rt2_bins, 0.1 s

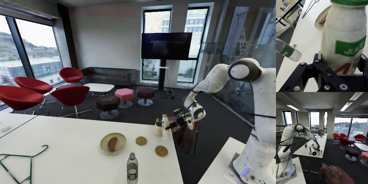R 492 199 136, 40 85 -35, 59 -53 -61, 59. Camera 52 820 747, 74 -56 -37, -60 -80 1

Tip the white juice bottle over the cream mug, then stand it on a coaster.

0 128 128 128 128 128 128 196
